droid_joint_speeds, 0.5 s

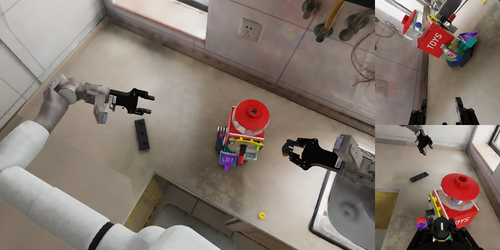R joints 95 63 -86 -90 65 12 65, 448 -120 327, 7 90 -43, 99 -3 10, 26. L joints -122 90 136 -81 -44 -60 -52, 412 349 235, 38 -87 -30, -62 0 -78, 47. Camera 99 26 1024, 36 19 -91, 47 -88 0

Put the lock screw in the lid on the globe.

[0.08, -0.77, 0.08, 0.71, 0.18, 0.10, 0.10, 1.00, 0.00, 0.00, 0.00, 0.00, 0.00, 0.00, 0.00, 0.32]
